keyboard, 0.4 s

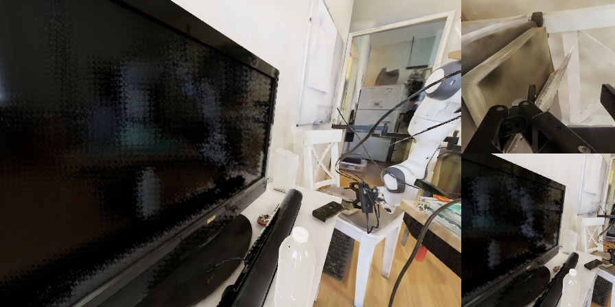R 676 450 892, -28 43 86, -5 -90 44, 72. Camera 403, 1 24 97, 100 -3 0

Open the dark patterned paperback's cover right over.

> d51 r7 w25 i6 e7 l2 x1
